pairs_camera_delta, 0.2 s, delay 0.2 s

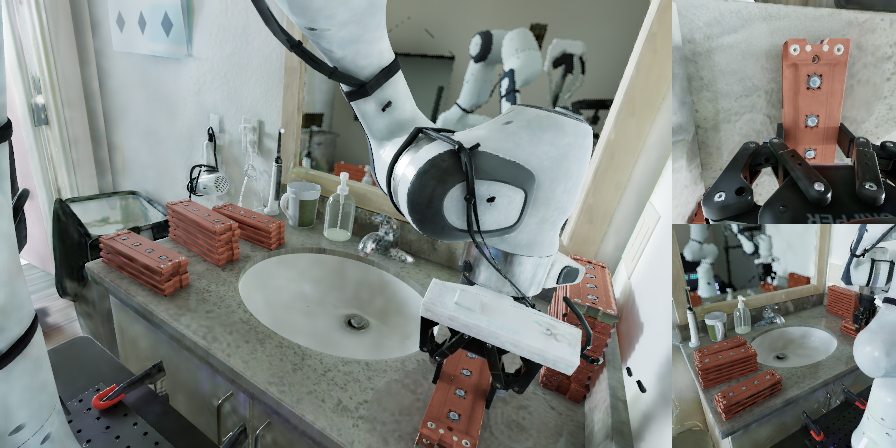R 164 213 460, -10 92 38, -86 -27 43, 61. Camera 401, 11 -92 -38

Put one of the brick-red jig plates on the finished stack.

position x=-3 y=+5 z=+2 rotation rx=+0.2 ry=+0.1 rz=+0.0 grip=+13
